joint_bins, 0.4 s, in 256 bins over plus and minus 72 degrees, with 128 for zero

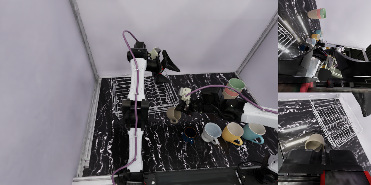R joints 50 94 71 -8 -7 -20, 296 74 208, 45 75 -49, 89 -38 24, 7. L joints -6 127 142 -80 69 -19, 403 102 337, 5 -94 -32, -11 -33 94, 88. Camera -115 290 836, 64 -3 -77, -5 -100 0

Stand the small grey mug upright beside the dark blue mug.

136 166 177 76 133 138 2 134 128 128 128 128 128 254
